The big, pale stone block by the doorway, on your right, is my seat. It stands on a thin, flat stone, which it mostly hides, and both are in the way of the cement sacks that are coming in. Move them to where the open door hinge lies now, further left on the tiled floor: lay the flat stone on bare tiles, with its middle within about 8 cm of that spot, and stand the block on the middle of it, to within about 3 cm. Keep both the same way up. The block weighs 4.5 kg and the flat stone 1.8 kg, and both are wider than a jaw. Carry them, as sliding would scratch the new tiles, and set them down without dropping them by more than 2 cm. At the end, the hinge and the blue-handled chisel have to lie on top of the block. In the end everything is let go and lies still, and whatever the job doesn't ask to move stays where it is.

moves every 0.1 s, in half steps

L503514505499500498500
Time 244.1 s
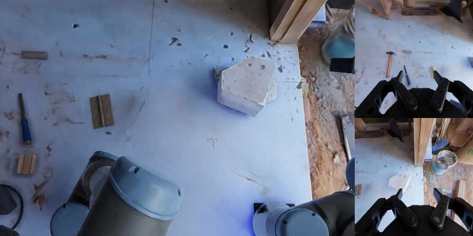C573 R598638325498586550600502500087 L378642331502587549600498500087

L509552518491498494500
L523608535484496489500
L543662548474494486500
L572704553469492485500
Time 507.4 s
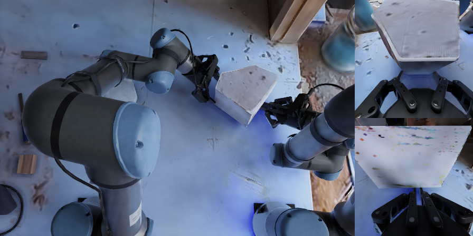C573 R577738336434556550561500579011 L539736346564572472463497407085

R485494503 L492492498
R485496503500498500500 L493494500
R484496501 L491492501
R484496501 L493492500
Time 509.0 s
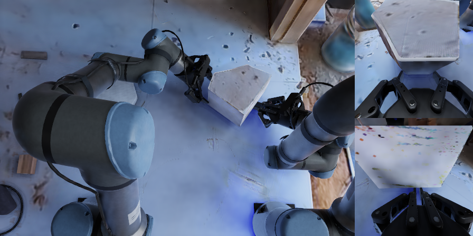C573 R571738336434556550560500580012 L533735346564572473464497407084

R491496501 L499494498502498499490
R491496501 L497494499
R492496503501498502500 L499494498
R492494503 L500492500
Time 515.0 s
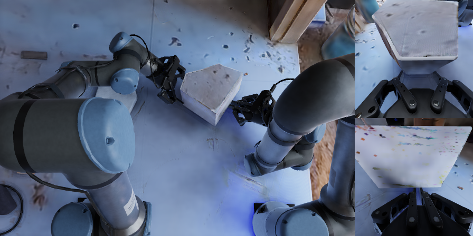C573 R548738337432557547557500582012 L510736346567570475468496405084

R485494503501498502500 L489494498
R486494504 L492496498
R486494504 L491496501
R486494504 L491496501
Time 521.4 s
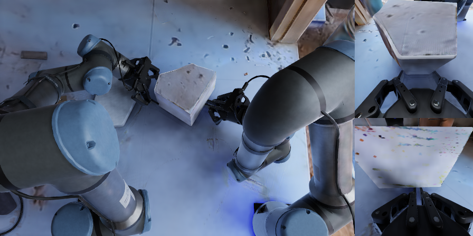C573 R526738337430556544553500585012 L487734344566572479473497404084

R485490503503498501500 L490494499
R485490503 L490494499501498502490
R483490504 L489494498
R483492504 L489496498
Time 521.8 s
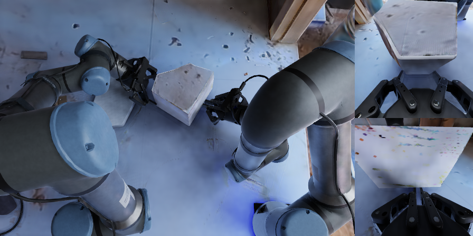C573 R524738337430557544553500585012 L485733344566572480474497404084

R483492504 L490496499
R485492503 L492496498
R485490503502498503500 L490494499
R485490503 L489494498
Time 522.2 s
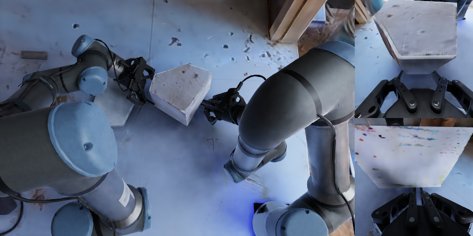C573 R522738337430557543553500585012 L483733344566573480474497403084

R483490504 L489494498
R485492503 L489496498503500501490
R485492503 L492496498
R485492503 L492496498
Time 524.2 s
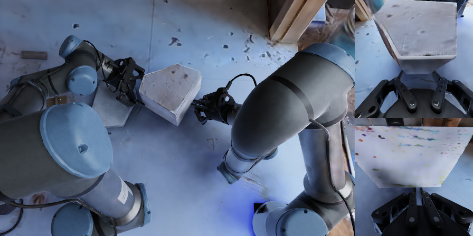C573 R513737337429557542551500586012 L474732343565574482475498403083

R491490504 L496496498
R491490504 L496496498
R491492504 L496498498
R492492503
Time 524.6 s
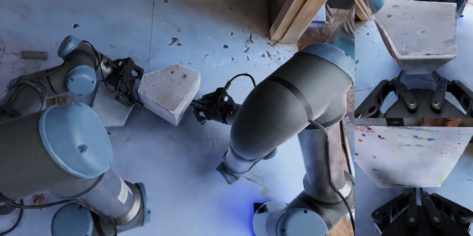C573 R512737337429557542551500586012 L473732343565574482475498403083

R491490504 L497498499
R491490504 L497498499500498500490
R489490502 L496498498
R492492503
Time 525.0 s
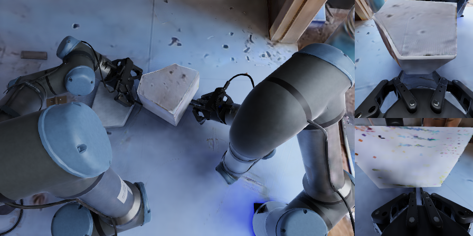C573 R512737337429557542551500586012 L472732343565574482476497403083

R492490503 L499496498
R492490503 L500496500
R492490503
R494492502
R495492503
R495490503
R495490503
R495492503
R495492503
R495490503
R494490502 L500498500
R494492502 L499498498
R492490503 L497496499
R492490503 L497496499
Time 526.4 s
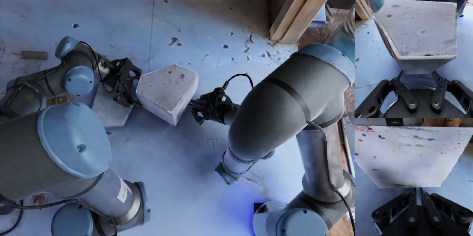C573 R511737337429557542551500586012 L471732343565574482476497403083

R491490504502498503500 L494496499
R488492503 L494496499
R488492503 L493496500
R488494503 L492496498501500502490
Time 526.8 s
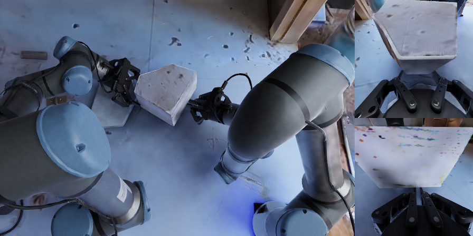C573 R510737337428556541550500586012 L470732343565574482476498403083

R488492503 L492496498
R486492504 L492496498
R488492503 L492496498
R486492504 L492494498
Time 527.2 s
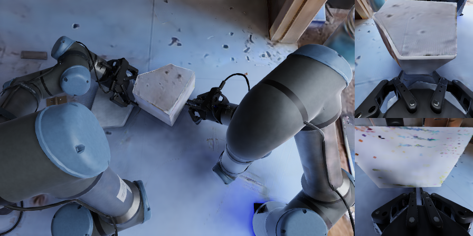C573 R508737337428556541550500587012 L468731343564575483476498403083

R487490501 L492494498
R486490504 L492496498503498501490
R488490503 L492496498
R486490504501498502500 L492496498
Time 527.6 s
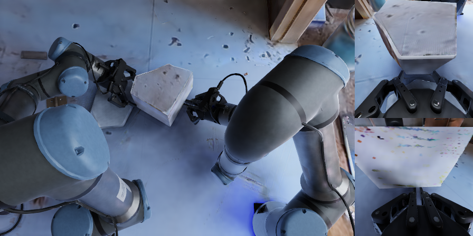C573 R506737337429556541550500587012 L467731342564575484477498403083

R486490504 L493494500
R485490503 L491496501
R487488501 L493496500
R487488501 L492496498
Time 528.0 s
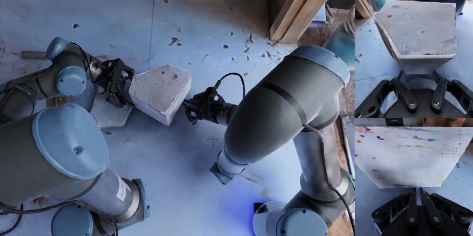C573 R505737337428557541550500587012 L465731342564575484477499403083

R485488503 L492496498
R485490503 L490496499
R486490504 L493496500
R486490504 L493496500
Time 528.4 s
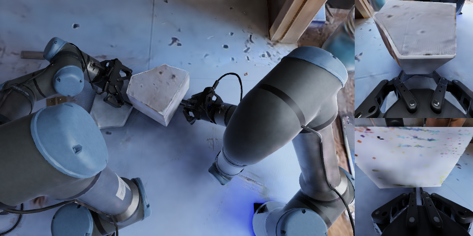C573 R503737337428557541549500587012 L463731342564575484477499403083

R486490504 L492498498
R485490503502498503500 L492498498500498500490
R485490503 L492498498
R486490504 L492496498
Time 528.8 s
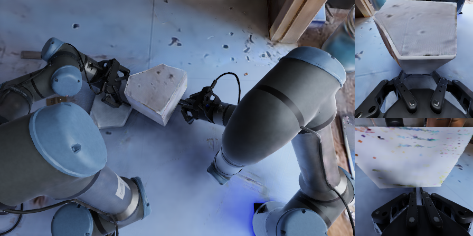C573 R501736337428556540549500587011 L461731342564575484478498402083

R487492501 L492496498
R487492501 L492496498
R487492501 L492498498
R486492504 L492498498
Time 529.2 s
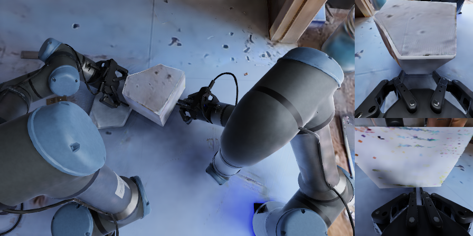C573 R499736337428556540549500587011 L460730342564575485478498402083

R486492504 L492498498
R486492504 L492498498
R487492501 L492496498
R487492501502498503500 L492496498
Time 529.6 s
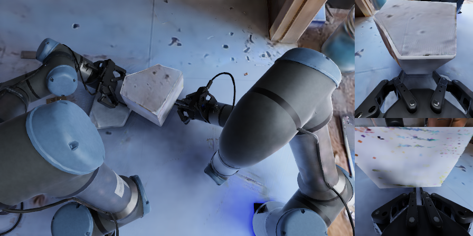C573 R498736337428556540549500587012 L458730342564575485478498402083

R487492501 L492498498
R486492504 L492498498
R486492504 L492498498
R486492504 L492498498500498500490
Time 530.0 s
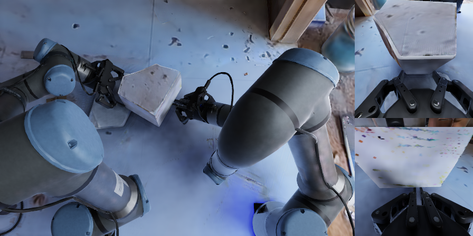C573 R496736337427556539548500588012 L456730342564575485479499402083

R488494503 L493498497
R488494503 L493498497
R487492501 L492496498
R485492503 L492496498
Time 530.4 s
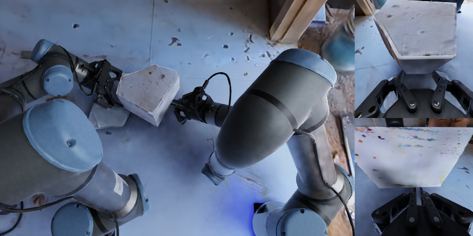C573 R494736337427556539548500588012 L455730341564575485479498402083

R485492503 L492496498
R485492503501498502500 L492498498
R487492501 L491498497
R487490501 L492498498
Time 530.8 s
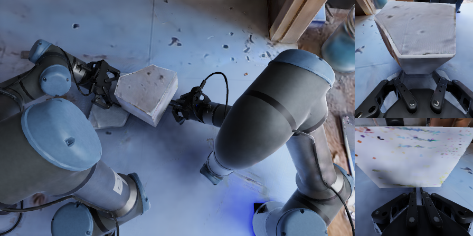C573 R493737337427557538547501588012 L453730341564575485479498402083

R486488504 L492496498
R486488504 L492496498
R489490505 L494498499
R491490504 L496498498
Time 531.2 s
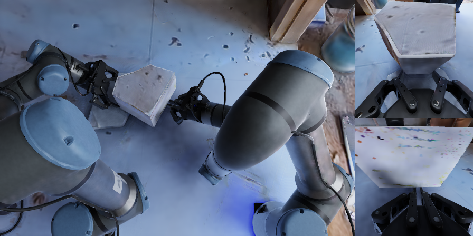C573 R491737337427557538547501588012 L452730341564575485479499402083

R491490504 L496498498
R489490502 L495498496
R489490502 L496498498500498500490
R491490504 L496498498
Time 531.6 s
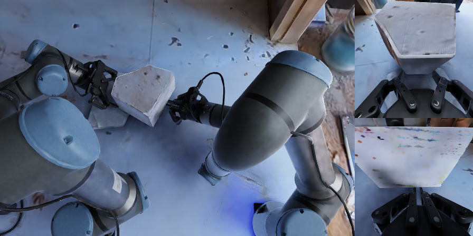C573 R490737337427557539547501588012 L451730341564575486480498402083

R491490504 L494498499
R491490504 L497498499
R489490502 L497498499
R491490504 L497498499
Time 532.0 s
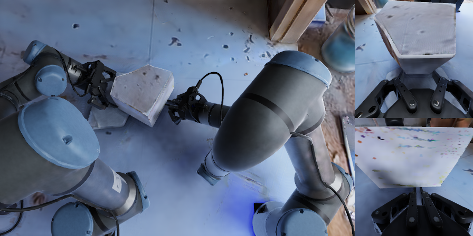C573 R490737337427557539547501588012 L450730341564575486480498402083

R489490502 L494498499
R491490504 L496498498
R489490502 L496498498
R491490504 L497498499
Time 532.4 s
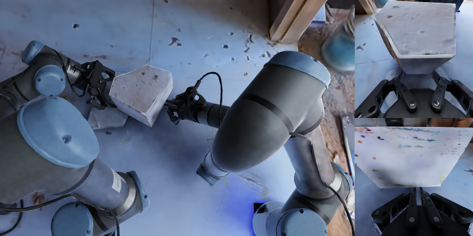C573 R489737337427557539547501588012 L449730341564575486480498402083

R491490504 L497498499
R492490503502498503500 L497498499
R492490503
R494490502
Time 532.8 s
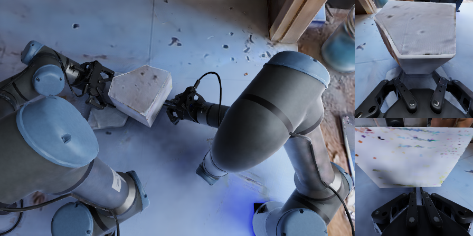C573 R488736337427556538546501589012 L448730341564575486480499402083

R495490503
R495492503
R495492503
R495492503
R495490503
R495490503
R495490503
R495490503 L501498497
R492490503 L499498498
R491490504 L498498497
R491490504 L496498498
R488490503 L496498498
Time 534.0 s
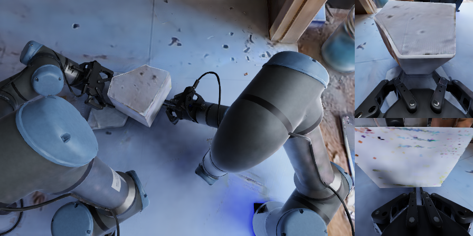C573 R487736337427556538546501589012 L447730341564575486481499402083

R488490503 L495498496
R486490504 L493498497
R485490503 L493498497
R485490503 L491498497
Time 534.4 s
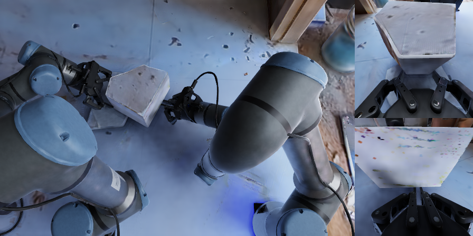C573 R486736337427556538546501589012 L446730341564575486481499402083

R485490503 L492500495
R485492503 L492500495500498500490
R486492504 L493500497
R485490503502498503500 L491500497
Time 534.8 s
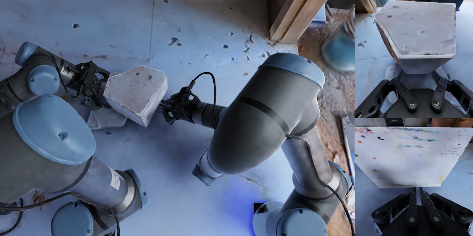C573 R484736336427556538546500589012 L444730340564575487481499402083

R485490503 L492498498
R484490501 L491498497
R485492503 L493498497
R485494503 L492498495
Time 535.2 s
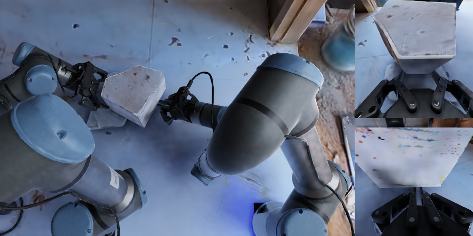C573 R482736336426556537545500589012 L442730340564576487481499402083

R485492503 L493498497
R485492503 L492500495
R486492504 L492500498
R485490503 L491500497
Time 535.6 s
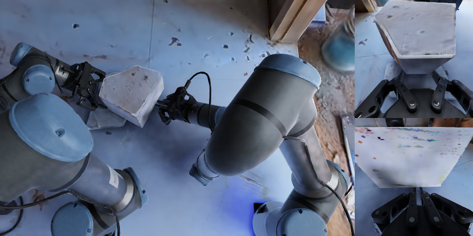C573 R481736336426556537545500589012 L441730340564576487482499402083

R485490503 L491498497499498498490
R485492503501498502500 L492500495
R486492504 L493500497
R486492504 L493500497
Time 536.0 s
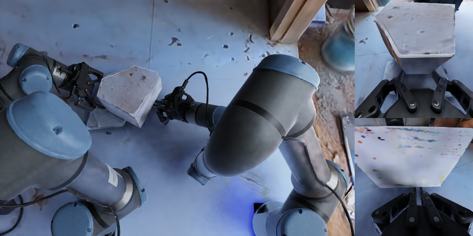C573 R479737336426556537545500589011 L439730340565575488483499402083

R485490503 L492498498
R483490504 L491498497
R485492503 L491500497
R485492503 L492500495
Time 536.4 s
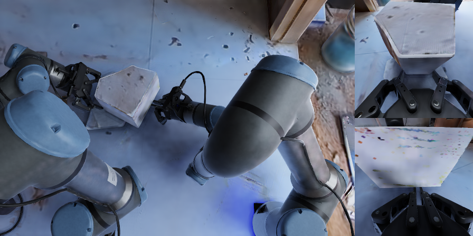C573 R477737336426556537544500590012 L437730340565575488483499402083

R485492503 L492500495
R485492503 L493500497
R485492503 L493500497
R485492503 L492500495
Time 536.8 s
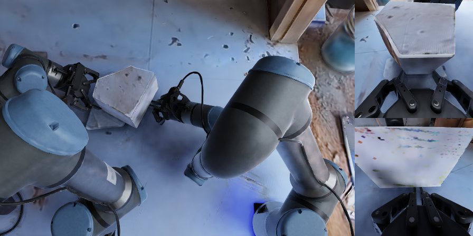C573 R475737336426556537545500590012 L435730339565575488483499402083

R483492504 L492500495
R485492503 L492500495
R486492504501498502500 L492500495
R485492503 L492500495498498501490
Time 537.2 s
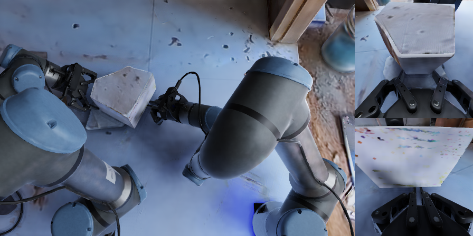C573 R474737336426556536544501590012 L433730339565575488483499402083

R483492504 L492500495
R486488504 L493500497
R485490503 L492498498
R485490503 L492498498
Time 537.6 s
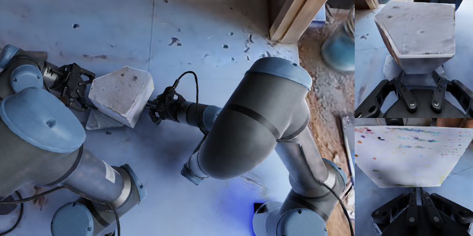C573 R472737336426557536544500590012 L431730339564576488484498401082

R482492502 L491498497
R484492501 L492500495
R484492501 L492500495
R485492503 L493500497
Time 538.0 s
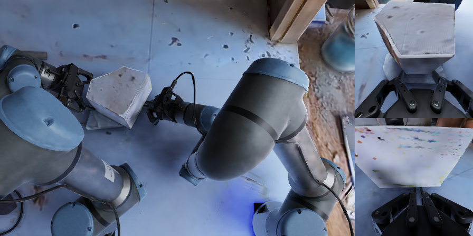C573 R470737336426557536544500590012 L429730339564576488484498401082

R483492504 L493500497
R485492503 L493500497
R485492503502498503500 L492500495
R485492503 L492500495
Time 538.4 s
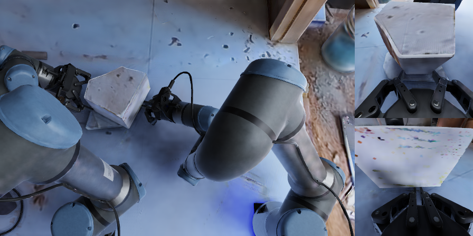C573 R468737336426557535543500590012 L428730339564576488484499401082

R485492503 L492500495
R489492502 L498500497
R488492503 L498498497
R488492503 L498498497499498498490
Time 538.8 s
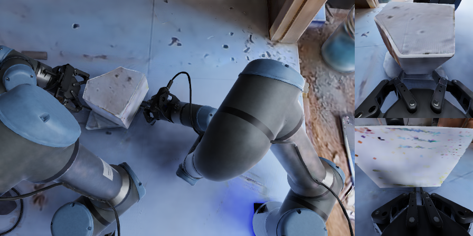C573 R467738336425556535543500590012 L426730339564576488484499401082

R488490503 L495498496
R489490502 L497500495
R489492502 L498500497
R489492502 L496500498
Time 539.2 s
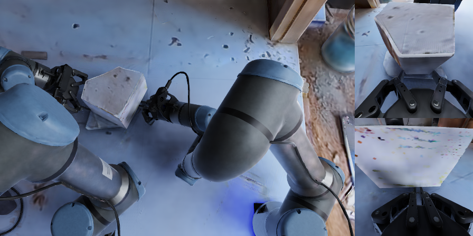C573 R466738336425556535543500590012 L425730338564576489485498401082

R489492502
R489490502 L499500498
R489492502 L498500497
R488492500 L496500498
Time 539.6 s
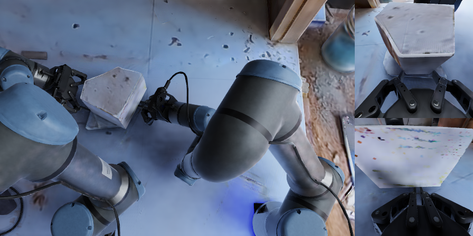C573 R465738336425556535543500590012 L424730338564576489485498401082

R489490502 L498500497
R489490502 L499498498
R489490502 L498498497
R489490502 L498498497
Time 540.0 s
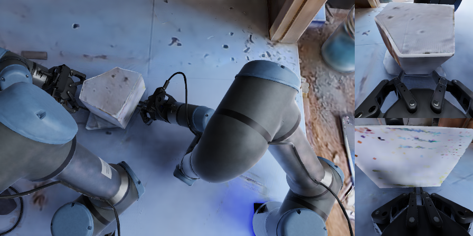C573 R464738336425556535543500590012 L424730338564576489485498401082

R489490502 L498500497
R491492504
R492492503
R492490503
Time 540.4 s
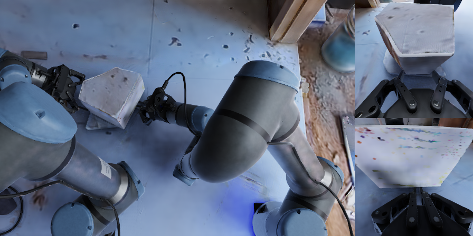C573 R463738336425557535543500590012 L423730338565576489485498401082

R494490502
R494490502
R494490502
R494488502
R494488502
R495488503
R495490503 L502500499
R495490503 L502502499
R495490503
R495492503 L501504497
R495492503 L501504497
R495494503 L501504497
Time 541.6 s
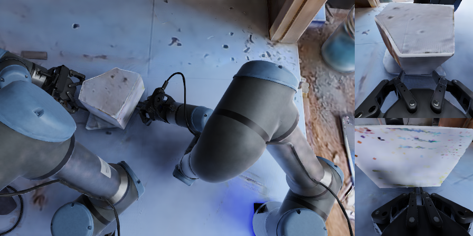C573 R463739336425557535543500590012 L423731338565575489485498401082

R495492503 L502504499499500498490
R495492503 L502504499
R495492503 L502504499
R495492503 L502504499499500498490
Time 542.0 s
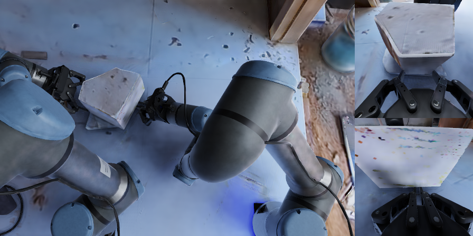C573 R463739336425556535543500590012 L423732338565575489485498401082

R495492503 L502504499
R495494503 L503504498
R497496502 L503502498
R497496502 L502502496
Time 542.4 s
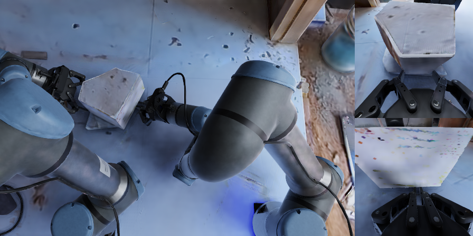C573 R463739336425556535543500590011 L423732338565575489485498401082

R498496501500498500500 L502502496
R498498501 L501502497499500498514
R498500501
R499496503
